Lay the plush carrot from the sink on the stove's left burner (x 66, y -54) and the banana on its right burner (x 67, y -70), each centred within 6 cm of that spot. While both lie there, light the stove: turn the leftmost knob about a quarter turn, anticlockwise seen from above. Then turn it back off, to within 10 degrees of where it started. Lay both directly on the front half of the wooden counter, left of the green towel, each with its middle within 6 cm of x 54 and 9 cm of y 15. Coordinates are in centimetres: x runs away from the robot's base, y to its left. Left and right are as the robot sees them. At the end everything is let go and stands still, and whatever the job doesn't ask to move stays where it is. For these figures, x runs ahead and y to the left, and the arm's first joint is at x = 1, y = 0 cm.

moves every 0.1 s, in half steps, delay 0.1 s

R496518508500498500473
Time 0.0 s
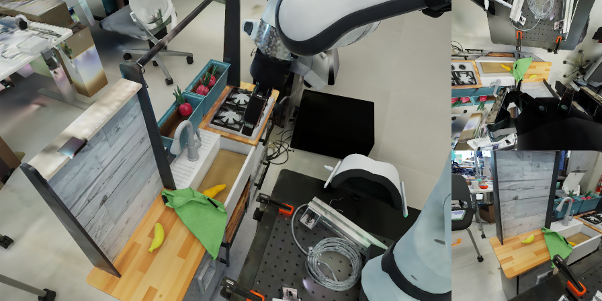C548 R512614371478597487471481406084e613513306

R491538516502496500473
R483568529504490500476
R476590541504486502486
R467618554504482502500
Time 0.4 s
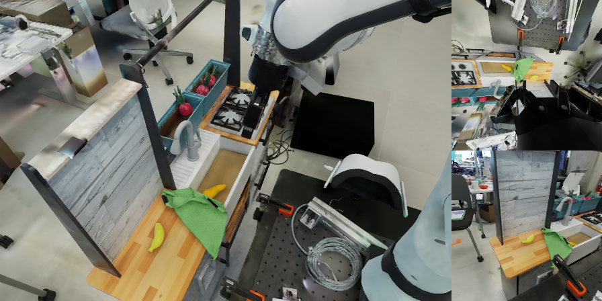C548 R511620373479597488474483405057e608512309

R461638564506478502500
R456660574508472500500
R452672585510468499500
R447680595514466497500
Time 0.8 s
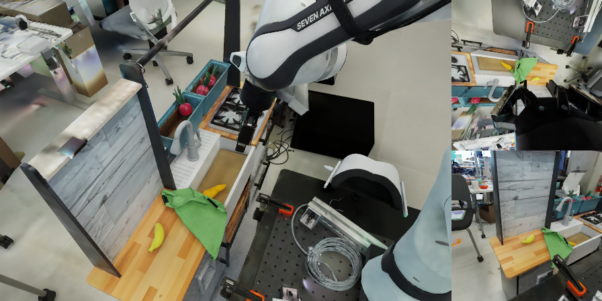C548 R507640379478597487485483402057e589512318

R445684603516464495500
R443688607516462495500
R439690605516460495500
R437694603514460497500
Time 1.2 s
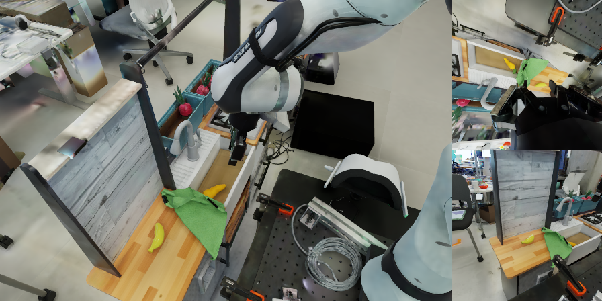C548 R502665391481598489502490401057e561521329

R437694603514460497500
R439690601512464499500
R437686599510466501500
R439668593510470503500
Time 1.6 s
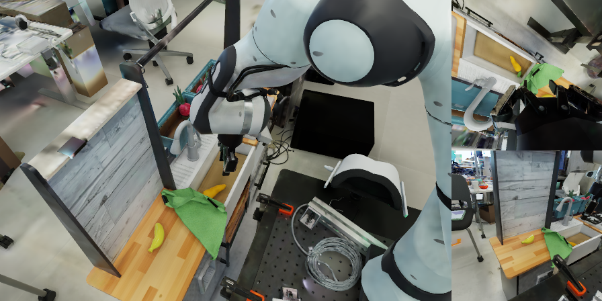C548 R496692402486599491520494402057e541540341

R440654587508474506500
R446630577508480506500
R449608567506484506500
R455582556506490506500
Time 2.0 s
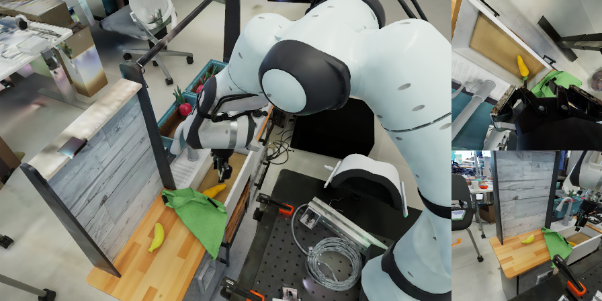C548 R492712411488599492531496405057e533558351

R460562546504492506500
R468538536504494506500
R475520527502496506500
R481506519502498506500
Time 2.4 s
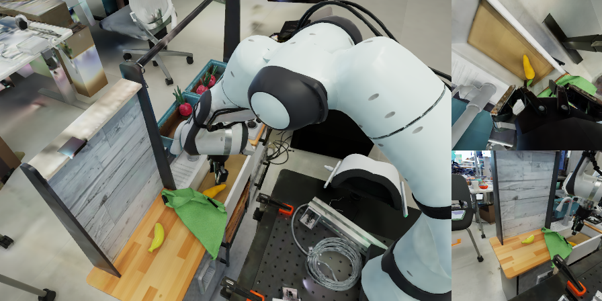C548 R489720415487599493533497406057e531567354

R483500515
R485498513
R487498511
R491500510
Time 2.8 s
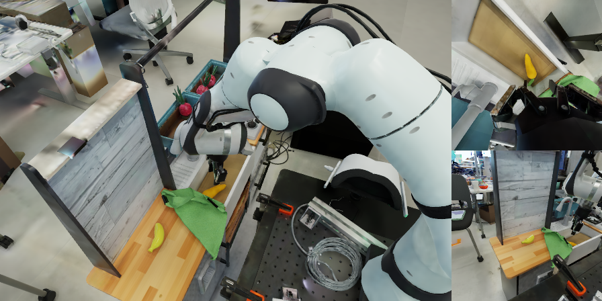C548 R488720416486599493533498406057e531568355

R494502508
R498502504
hold
hold
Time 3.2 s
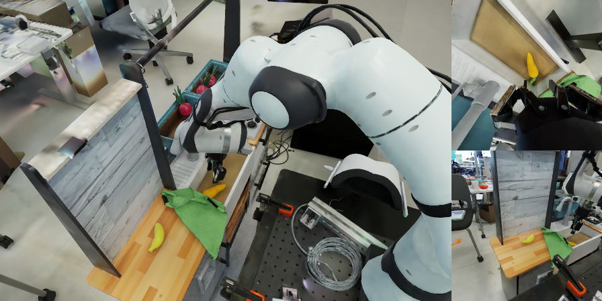C548 R487720417485599493534499406057e532569356

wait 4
R502514502
R502530504
R502550506
R500566508
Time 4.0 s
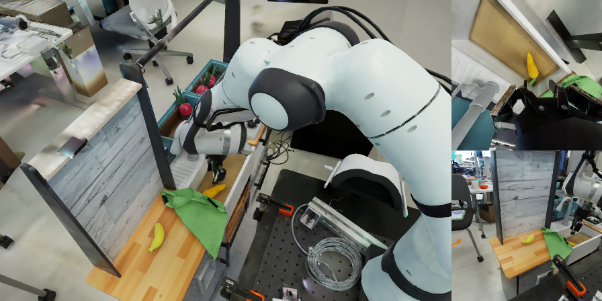C548 R487723417485599494534499406057e532571356

R498578508
R494586508
R490586506
R486582507
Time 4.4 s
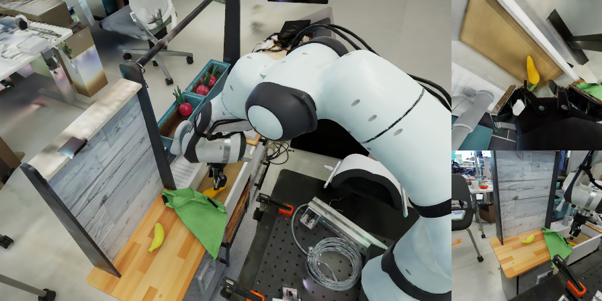C548 R487734417486599493534498406057e531580358

R486574507
R484566507
R486554507
R488546507
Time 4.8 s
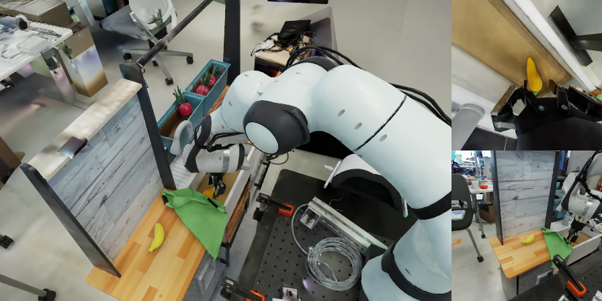C548 R486743416486599493534499406057e531589359

R490536508
R490528508
R492518506
R494510506
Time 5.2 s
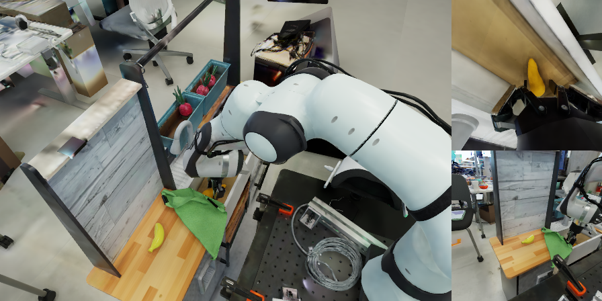C548 R486748417485599494535499406057e531594359

R494504504
R496502504
hold
hold
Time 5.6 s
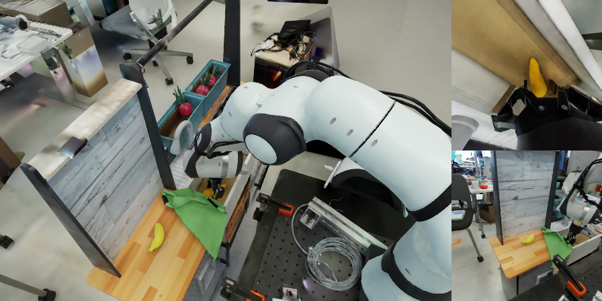C548 R485748417485599494535500406057e531595360

hold
hold
hold
hold
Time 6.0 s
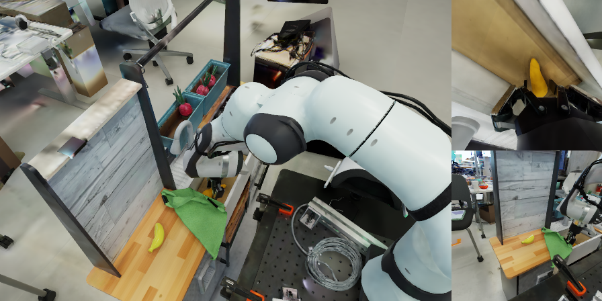C548 R485749417485599494534499406057e531595360

R500500498500498498460
R500498498500498498460
R500498498500498498460
R500500498500500500460
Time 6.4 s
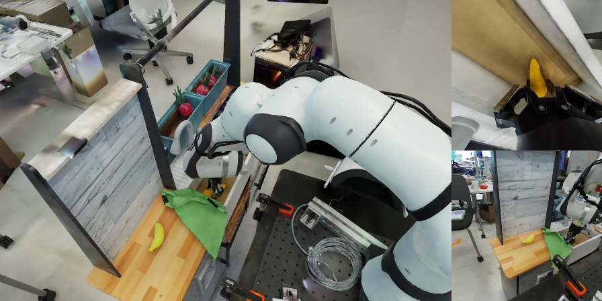C548 R485749417485599494534499406035e531595360

R502500498500500500465
R502500498500500500469
R502500498500500500469
R502500498500500500469
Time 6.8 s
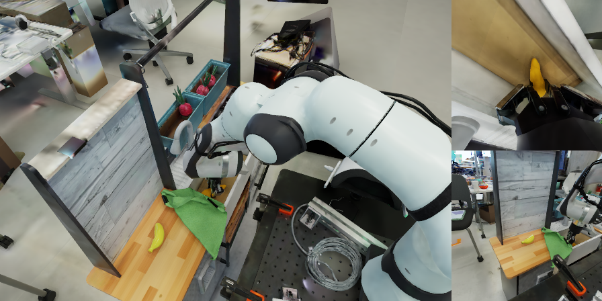C548 R485749417485599494534499406031e531594360

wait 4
R502486498
R504470498
R504444498
R506418500
R510382499
R514356497
R522328497500496498490
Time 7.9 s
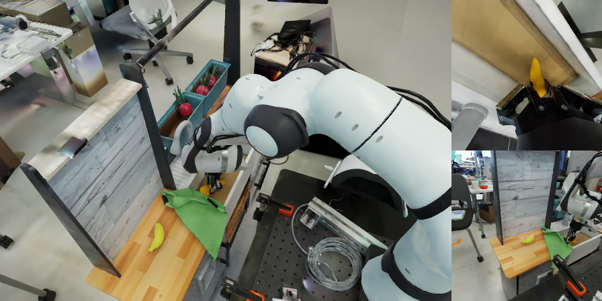C548 R483739419484599495533501406030e531586359

R530308494
R541302514502488502490
R552304535506482504490
R566334575510476507490
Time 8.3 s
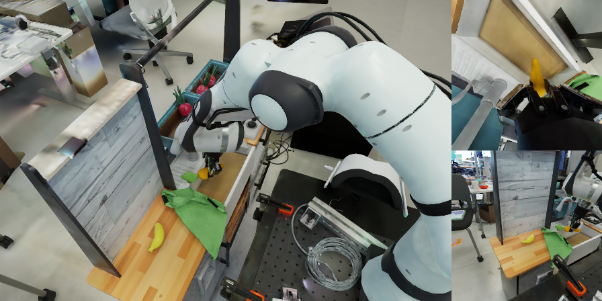C548 R483718423483598498535504406030e533570358

R575364604512474509490
R579408634514472509490
R578440652516470509490
R566470665519468511490
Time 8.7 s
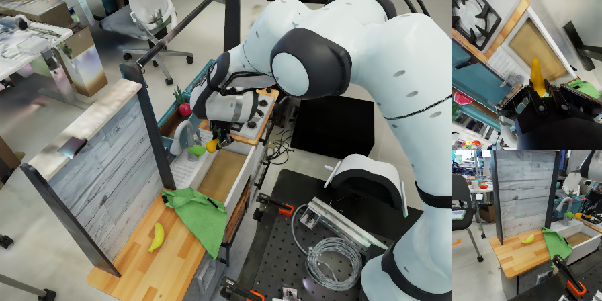C548 R494698443478597505545515412030e543558362

R551486672521468513490
R539504680523468513490
R535518684523468513490
R527538679523470511490
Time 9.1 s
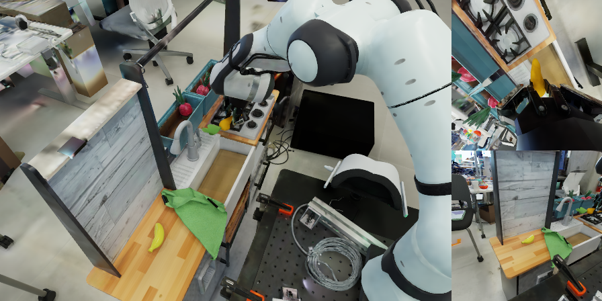C548 R503695465473596512554525420030e551563370

R523552673521474511490
R512572648518478509490
R502586622516480509490
R490590587512484507490
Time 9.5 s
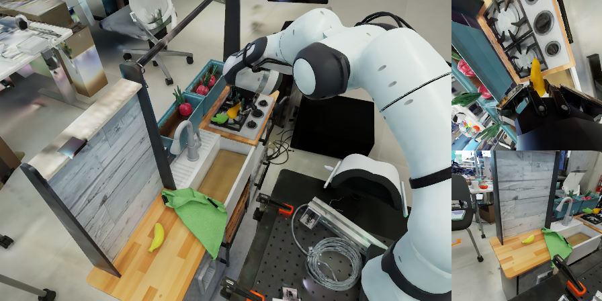C548 R509701486468593517561534428030e558580379

R483586559510488505490
R480566539508492504490
R482546531506494504490
R485522525504494504490
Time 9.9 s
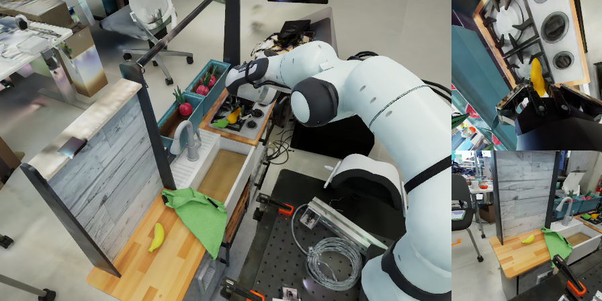C548 R508715492466592519563537432030e561600381

R491504522504496504490
R497494520
R501490516
R501492514
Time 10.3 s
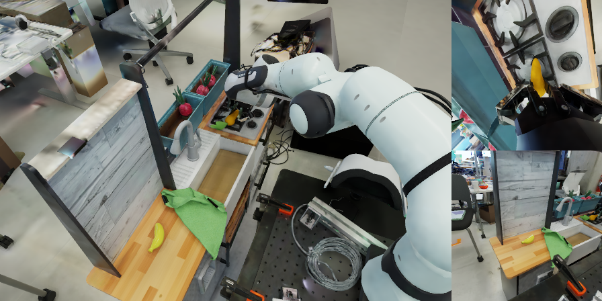C548 R507717494465592520564539433030e561605381

R503494512
R502496508
R502498504
hold
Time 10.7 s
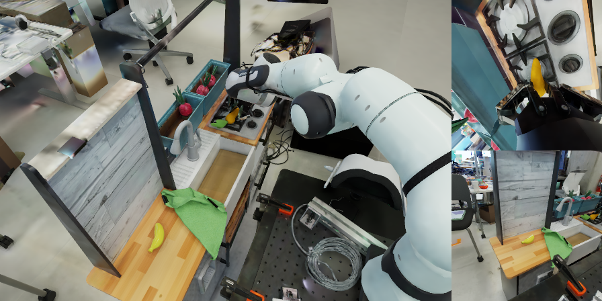C548 R507716495464591520564539434030e562606381

hold
R496500498
hold
hold
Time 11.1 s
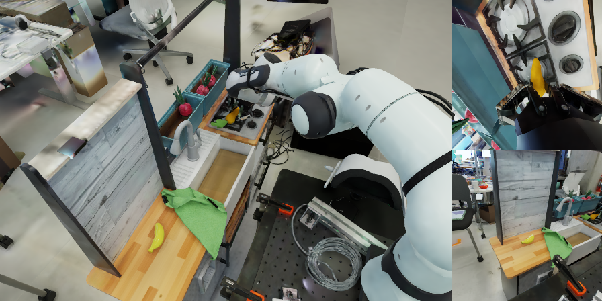C548 R507716495464591520564539434029e562607381

hold
hold
R500500498500500500526
R500500498500500500526
R500500498500500500526
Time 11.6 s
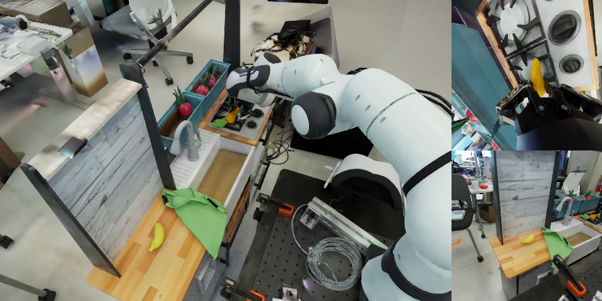C548 R507716495464591520564539434036e562607381

R500500498500500500519
R500500498500500500510
hold
hold
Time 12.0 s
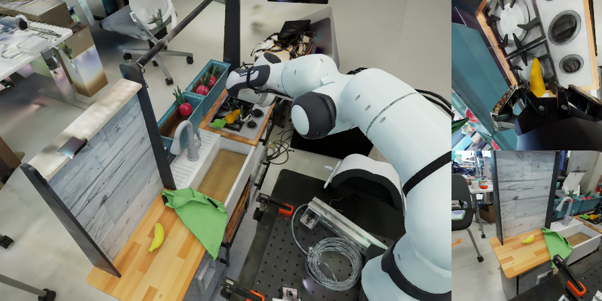C548 R507716495464591519564539434055e562605381

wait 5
R506482498
R510462495
R517430487500502500500
R521404479498504500500
R515388441494516500500
R509382405492528500500
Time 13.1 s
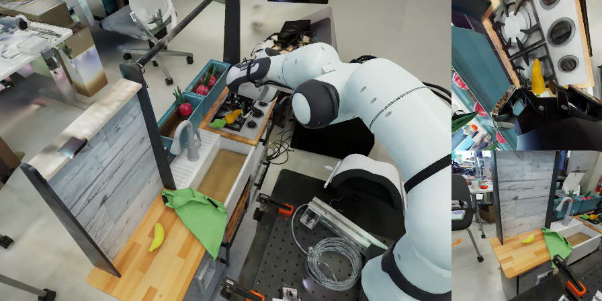C548 R509707496465591521562540432055e561594381

R497398356488542501500
R490424308482554499500
R492468262474564495500
R506510231468570492500
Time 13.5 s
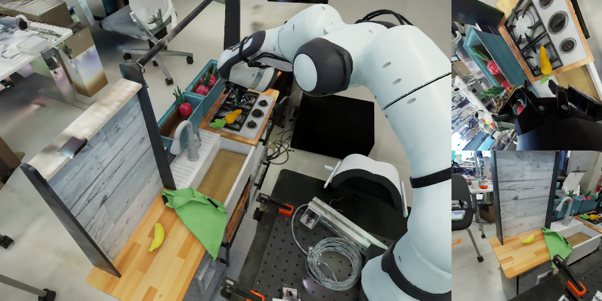C548 R499687485464589529544544421055e554571375

R520532229467578490500
R520520255474582491500
R501492290482586495500
R482472311486586501500
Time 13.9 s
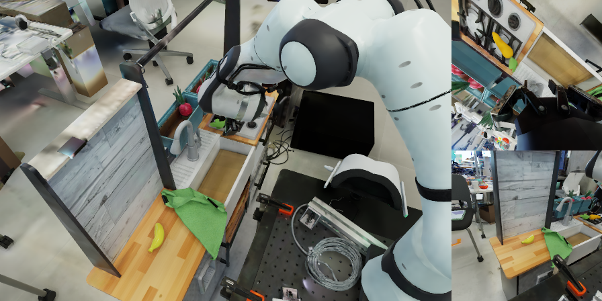C548 R496695447478594525512528405055e542556358

R469468323490588505500
R459474330494590508500
R454482336499592512500
R450490340503592514500
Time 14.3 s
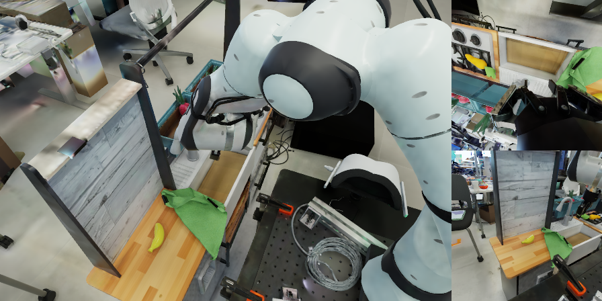C548 R488694419487596526471521407055e530550336

R444496347509590518500
R439500357515588519500
R433508371521582521500
R430514381525578521500
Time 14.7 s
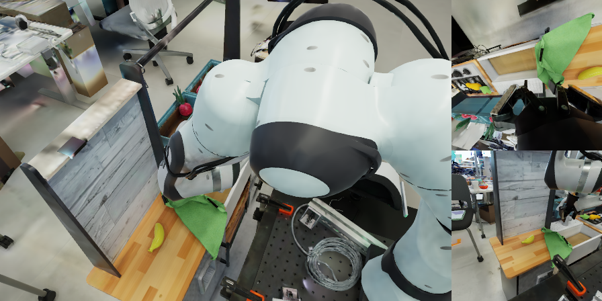C548 R478694392492594532433518428055e523553309

R426520392527572523500
R423522400529570523500
R417524404529566523500
R407526405531562524500
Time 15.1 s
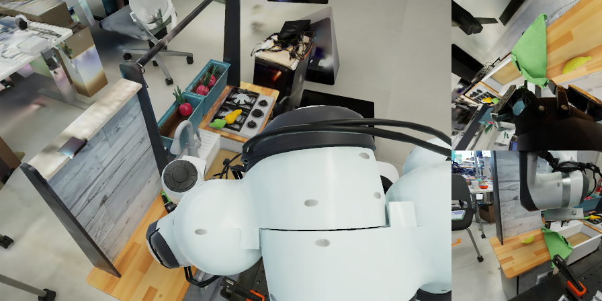C548 R470698371497591542411516458055e523566278

R399530403531558524500
R395534401531554524500
R401538411529548523500
R406538419525542521500
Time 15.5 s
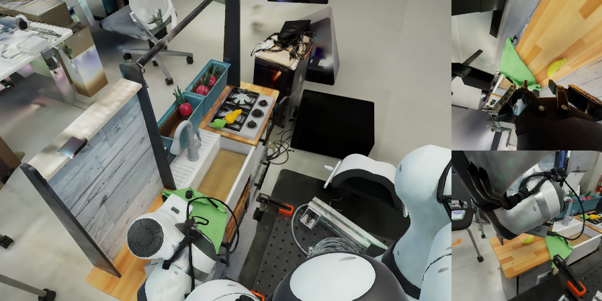C548 R459703352501585552401509487055e530584256

R417538436521534517500
R427534450517528513500e504574498
R438528465512518509500e491548512
R449524473508512506500
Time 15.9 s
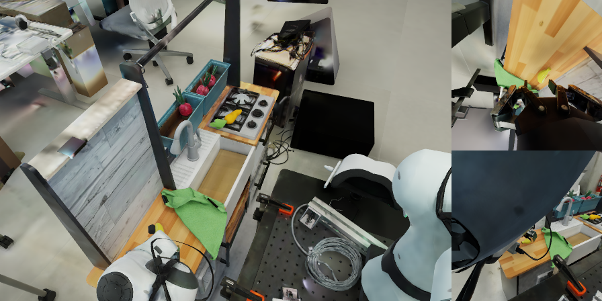C548 R451709342503581559400502502055e535596250

R461516482502508504500
R470510492
R476506497
R480502499
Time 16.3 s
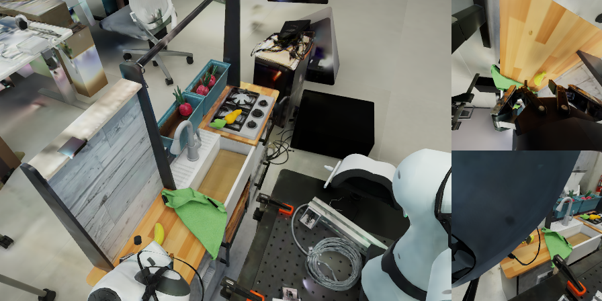C548 R448710340503580560400500505055e534598251

R482502497
R482502495
R484502495
R488500499
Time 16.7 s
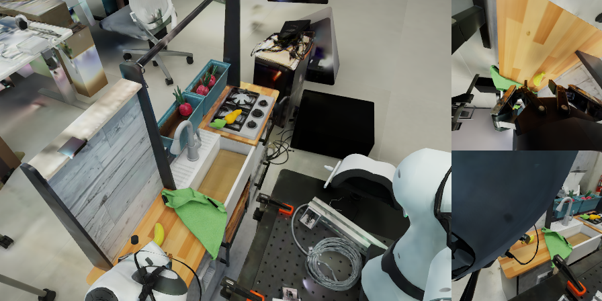C548 R447711339503580559400500505055e533598252

R494500502
hold
hold
hold
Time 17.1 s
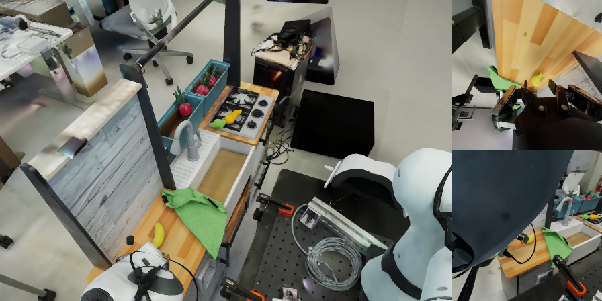C548 R446711340503580560400500506055e533599252

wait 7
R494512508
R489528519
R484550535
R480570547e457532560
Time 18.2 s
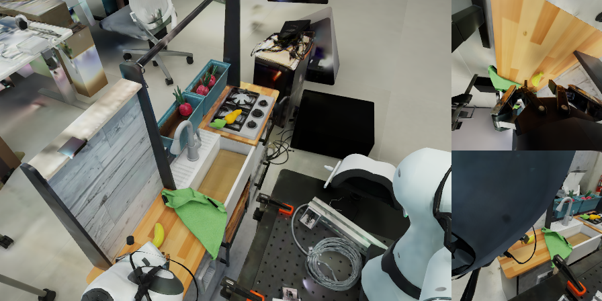C548 R445712341504580560400500506055e531600254

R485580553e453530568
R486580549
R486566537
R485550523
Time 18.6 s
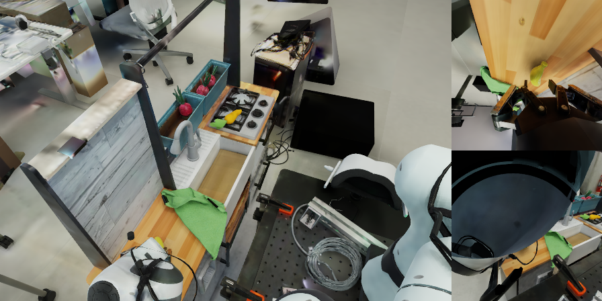C548 R445721349506579561400502507055e527604260

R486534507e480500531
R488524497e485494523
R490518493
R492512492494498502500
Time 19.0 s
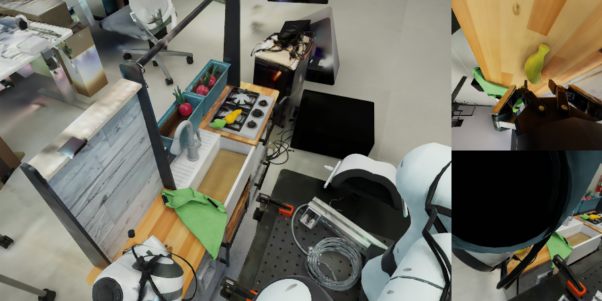C548 R445724351505578562400502506055e525606264

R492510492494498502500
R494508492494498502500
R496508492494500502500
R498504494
